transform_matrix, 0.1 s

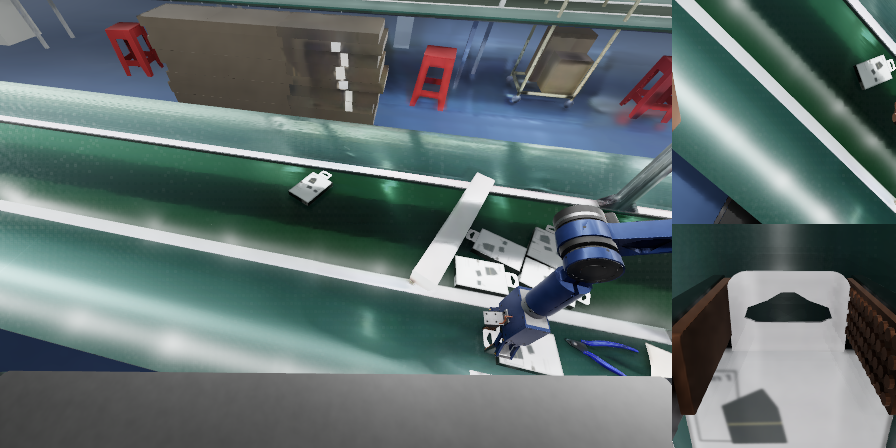R 223 -358 26, 0 0 -100, 97 -23 0, 43. L 282 482 678, 56 0 -83, 46 -83 31, 75. Base. Camera 23 -1 684, 64 0 -77, 1 -100 0
right matrix: 0.229 0.973 -0.004 0.223 0.973 -0.229 0.000 -0.358 -0.001 -0.003 -1.000 0.026; gripper: 0.043
left matrix: 0.687 0.465 0.558 0.282 0.560 -0.829 0.001 0.482 0.463 0.312 -0.830 0.678; gripper: 0.075
base: 0.000 0.000 0.000

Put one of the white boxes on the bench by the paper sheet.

right matrix: 0.230 0.973 -0.003 0.222 0.973 -0.230 0.000 -0.358 0.000 -0.003 -1.000 0.026; gripper: 0.057
left matrix: 0.687 0.464 0.559 0.282 0.559 -0.829 0.001 0.481 0.464 0.311 -0.829 0.678
